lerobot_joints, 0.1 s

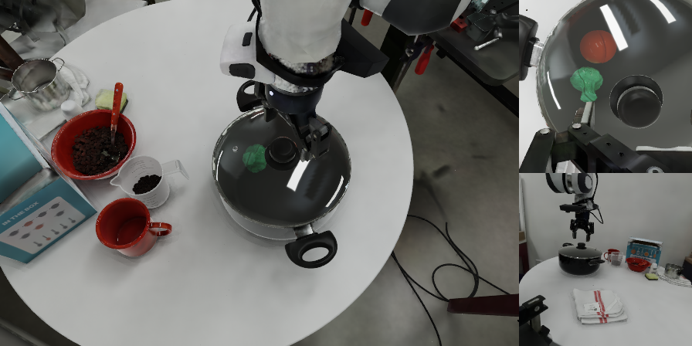R joints 14 40 3 -102 -5 141 16, 623 192 174, -2 -1 -100, -8 100 -1, 89. Camera 827 430 661, -24 -38 -89, -85 53 0
{"j1.pos": 13.8, "j2.pos": 40.4, "j3.pos": 3.4, "j4.pos": -101.6, "j5.pos": -5.0, "j6.pos": 140.5, "j7.pos": 15.9, "grip.pos": 100}

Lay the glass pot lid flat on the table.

{"j1.pos": 13.7, "j2.pos": 43.8, "j3.pos": 3.2, "j4.pos": -100.5, "j5.pos": -5.3, "j6.pos": 144.2, "j7.pos": 15.8, "grip.pos": 100}
